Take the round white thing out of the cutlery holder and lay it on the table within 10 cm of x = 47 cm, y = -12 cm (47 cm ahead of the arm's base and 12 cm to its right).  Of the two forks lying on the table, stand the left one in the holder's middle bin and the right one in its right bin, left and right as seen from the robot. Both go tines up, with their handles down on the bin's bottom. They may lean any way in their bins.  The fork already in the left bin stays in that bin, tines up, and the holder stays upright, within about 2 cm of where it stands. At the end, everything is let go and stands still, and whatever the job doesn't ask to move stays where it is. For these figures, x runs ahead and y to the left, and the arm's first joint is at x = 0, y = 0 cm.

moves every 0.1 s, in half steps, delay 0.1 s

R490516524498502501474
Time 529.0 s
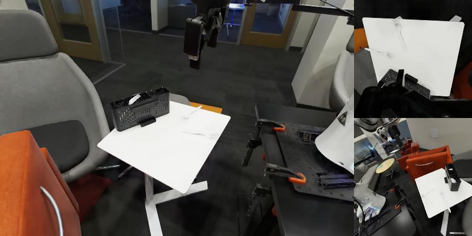C537 R516540356504597524453523415088e627435341

R481532547496504502474
R478534550496504502478
R471542566496504502488
R466546575494502502500
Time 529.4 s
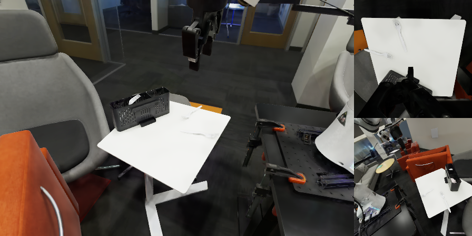C537 R515543360504597522451521415064e624435343

R460550582494502502500
R467538566
R463538567496502502500
R458538570
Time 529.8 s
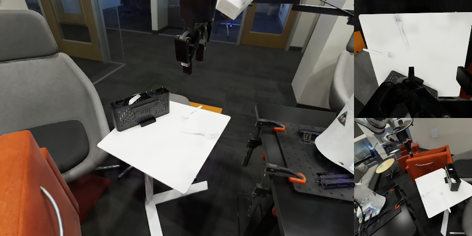C537 R512550369504598519449518416063e617435346

R452540578497502503500
R460532566
R459536569496502502500
R456540572496502502500
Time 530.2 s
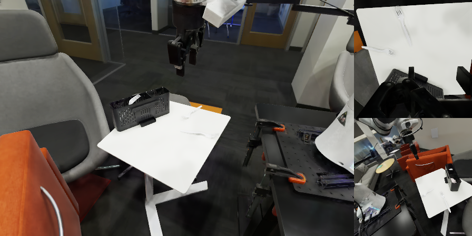C537 R508556378504599517446516417063e610435350

R452544583494502502500
R459536569
R458540572496502502500
R456542572494502502500
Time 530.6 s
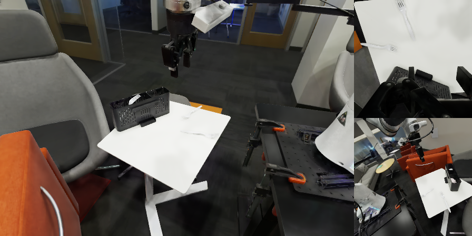C537 R504562387504599514444514418063e603437354

R452546578494502502500
R458536565
R457542568494502502500
R455544569493504505500
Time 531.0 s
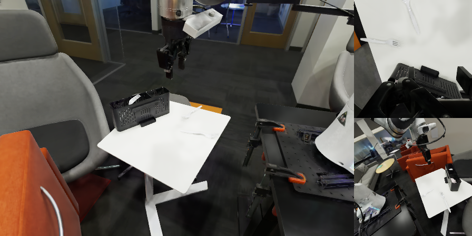C537 R501567397504599512443512419063e595440359

R452550576493504505500
R461540562493504503500
R460544564493504503500
R456548566493504503500
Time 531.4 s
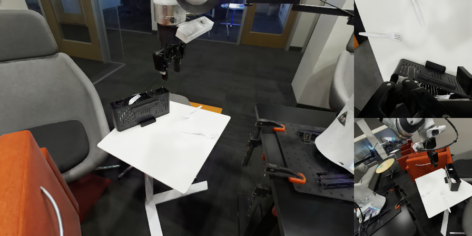C537 R497574406503599510441510420063e588444365

R451554575493504505500
R458544561493502505500
R458550565493502505500
R456552566493504503500
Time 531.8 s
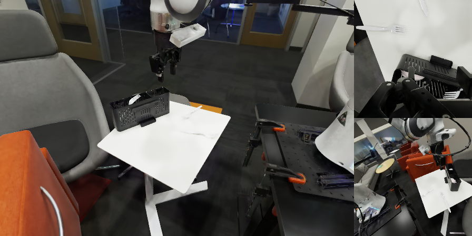C537 R493580414503600507439507421063e582449370

R453558574493504503500
R460548560493504505500
R462550559493504505500
R465548556495504504500
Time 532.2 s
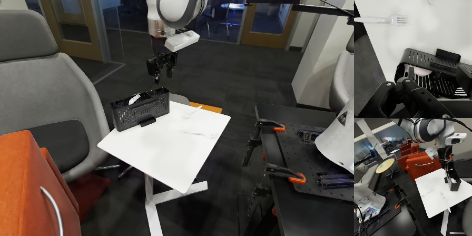C537 R489587422502600504437505422063e576455376

R464544554495502504500
R464540550495502504500
R470530538
R474526532
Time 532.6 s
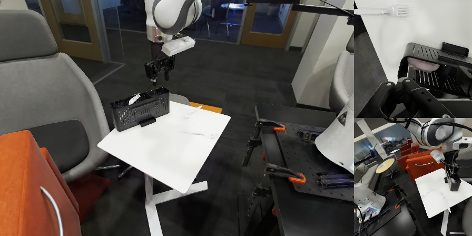C537 R487593428502600503436503424063e573461380

R477522527
R478518524496500502500
R481518523
R484518524496502502500
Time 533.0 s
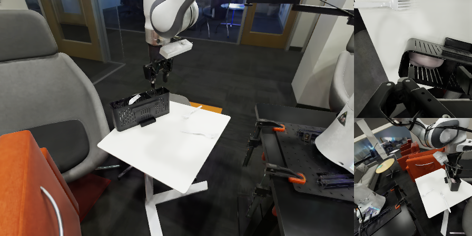C537 R484596431501600502435502424063e570465383

R486516523
R486516523
R488512518
R489510515
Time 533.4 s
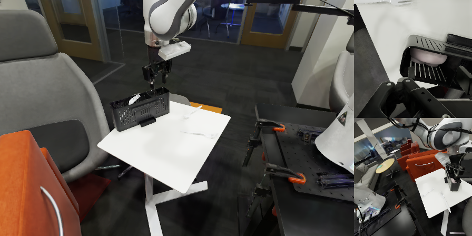C537 R483599433501600502434502425063e569467384

R491506510
R493502509
R495500509
R494500507
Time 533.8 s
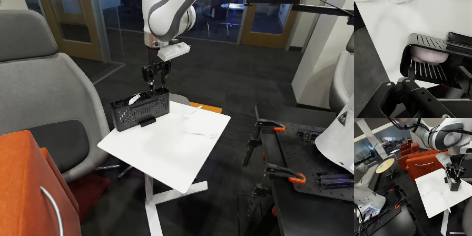C537 R483599434500600502434502425063e569468385

R498500505
R500502504
hold
hold
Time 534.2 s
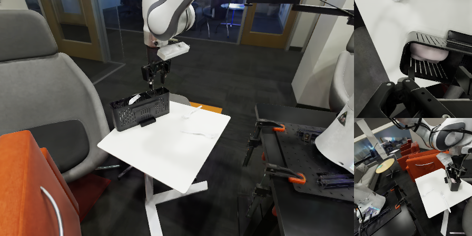C537 R482599435500600501435501424063e568469385

hold
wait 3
R504510498
R504520498
R504526498
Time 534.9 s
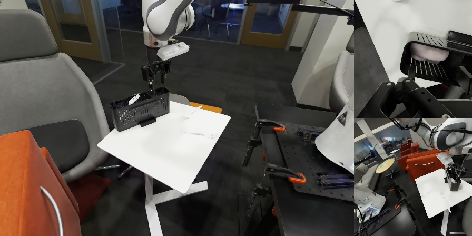C537 R482600435501600500435501424063e568469385

R502530499
R498532501
R495532504
R492536506
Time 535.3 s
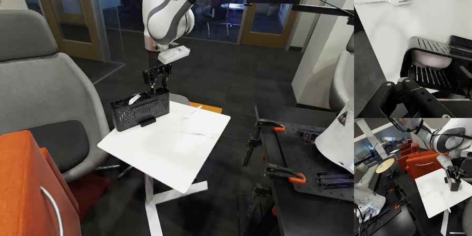C537 R484604434503600499435501424063e567471386

R490538506502500506500
R488540507502500506500
R488540507502500506500
R489530509503500507500
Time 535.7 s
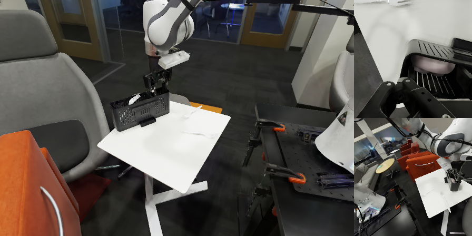C537 R484609434503600499435501424063e566474387

R490528506503500507500
R492524506503500507500
R492518506502500506500
R492518506502500506500
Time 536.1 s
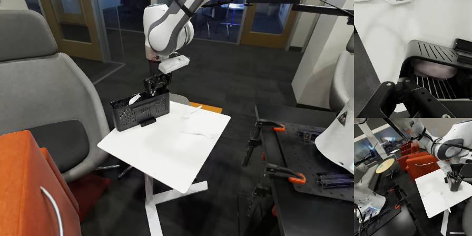C537 R484613434503600499435501424063e565476388

R490518506502500506500
R490516506504500505500
R490516506504500505500
R490514506505500507500
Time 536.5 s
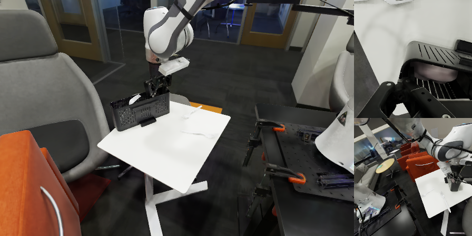C537 R484615434503600498435501424063e564477388

R490512506505500507500
R490512506504500505500
R492512506504500505500
R492510506504500505500
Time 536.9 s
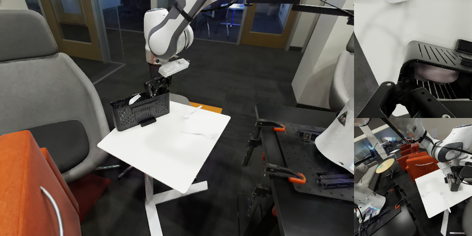C537 R484616434502600498434500424063e564478389

R493510503504500505500
R493510503
R493510503504500505500
R494510502
R497510499
R501510497
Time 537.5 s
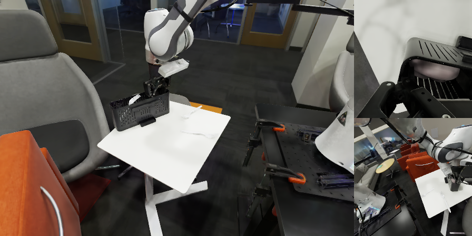C537 R483616435500600500434500425063e564478389

R503510497
R505510496
R505510496
R505510496
R505510496
R505510496
R505508496500500500491
R505506496500500500491
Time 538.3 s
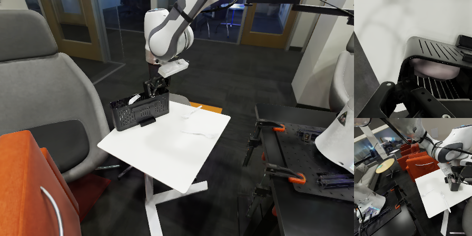C537 R482616435500600500434500425062e564478389

R505506496500500500494
R505506496500500500494
R505502496500500500494
R505500496
R505488496
R503476497
R502438499
R502400499
R501356502
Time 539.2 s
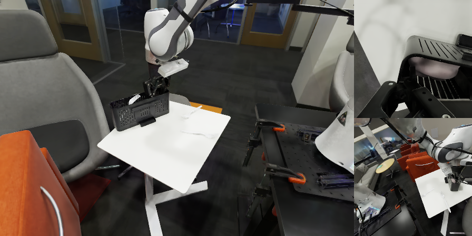C537 R482615436499600500434500425059e564477388

R506324500
R514352492496500495500
R500500500500500500500
R500500500
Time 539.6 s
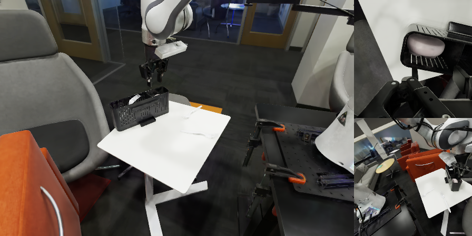C537 R479597439497600503434500425054e567471386

R503522497
hold
R497480503
R496474506
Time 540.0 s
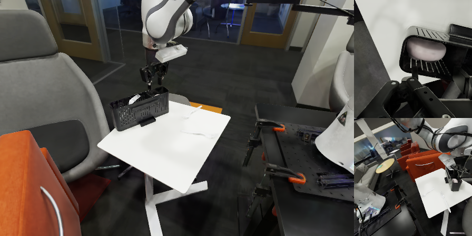C537 R479602438498600502434500425054e567472387

R499476503
R506482498
R509488496
R512494493
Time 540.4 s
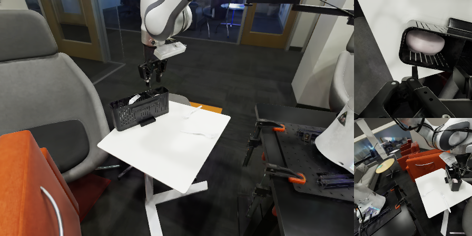C537 R477599439496600503434500425054e567471386

R510498494
R508502494
R507502495
R506502498
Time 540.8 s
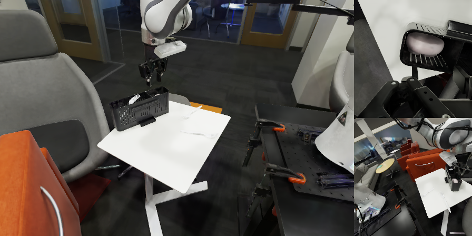C537 R478598439497600502434500425054e567471386

R504502498
hold
hold
hold
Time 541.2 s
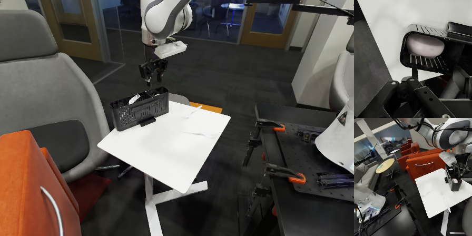C537 R479599438498600502434500425054e568471387

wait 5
R504504498500506500509
R508506494499512498509
R508506494499512498506
R510506494498516496500
